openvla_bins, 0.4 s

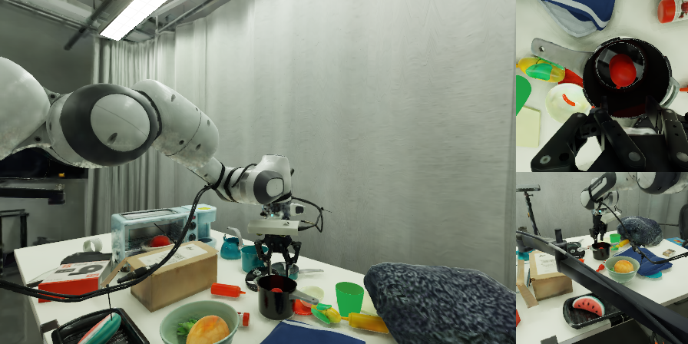R 61 297 756, 4 100 8, -96 1 29, 50. Camera 429, 1 -100 -3

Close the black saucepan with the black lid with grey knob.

114 127 153 134 73 110 129
